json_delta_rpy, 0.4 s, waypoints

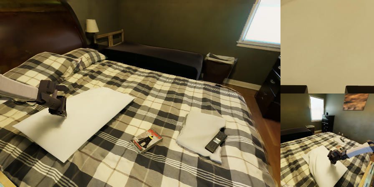R 433 224 164, 60 21 -77, 43 -90 9, 11. Camera 91 -438 728, 75 38 -54, 48 -88 5

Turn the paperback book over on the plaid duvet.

{"arm": {"position": {"x": 56.2, "y": -136.3, "z": 30.5}, "rotation": {"roll": -6.9, "pitch": -11.1, "yaw": -16.8}, "grip": 0.58}}
